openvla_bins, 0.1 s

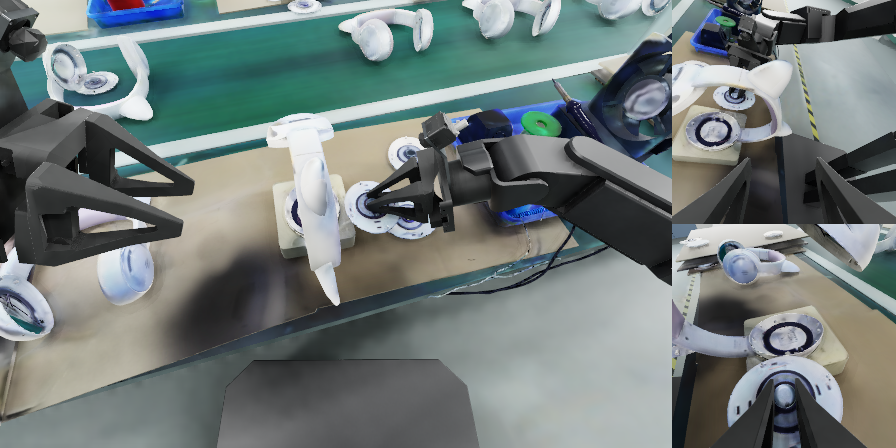R 54 -32 402, -93 18 31, 1 -84 54, 16. L -126 -16 228, 89 20 41, 19 65 -73, 49. Base. Camera 397, 0 -50 -87

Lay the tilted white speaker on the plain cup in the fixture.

127 128 128 128 125 125 0 128 128 128 128 128 128 128 128 128 128
